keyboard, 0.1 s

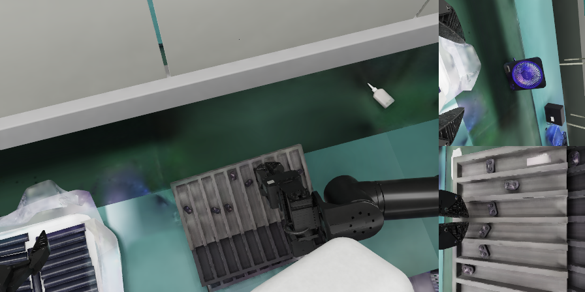R 112 1000 266, -18 80 58, -95 0 -30, 4. L -412 895 107, 7 57 82, 100 0 -9, 92. Camera 1128, 0 95 30, 100 0 0

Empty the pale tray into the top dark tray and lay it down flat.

R> d1 r4 s4 i2 x4
